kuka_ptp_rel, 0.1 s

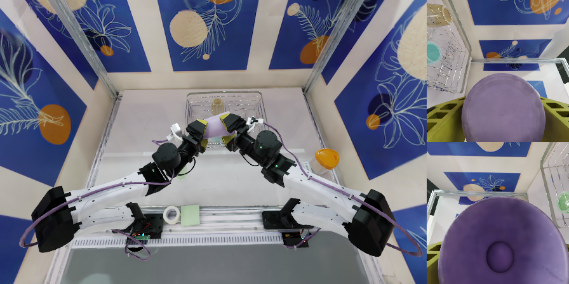R joints 43 61 35 25 -1 90, 281 -43 299, 72 69 -2, 0 -2 -100, 82. L joints -55 65 35 31 -18 -89, 266 17 299, 80 -59 1, 0 1 100, 70. Camera -118 -7 854, 51 0 -86, -2 -100 -1

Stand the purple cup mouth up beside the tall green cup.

R: PTP_REL {A1 0.00, A2 -0.04, A3 0.01, A4 -0.07, A5 0.00, A6 0.00}
R: GRIP(40.7)
L: PTP_REL {A1 0.04, A2 0.01, A3 -0.05, A4 0.12, A5 0.07, A6 0.08}
L: GRIP(34.5)
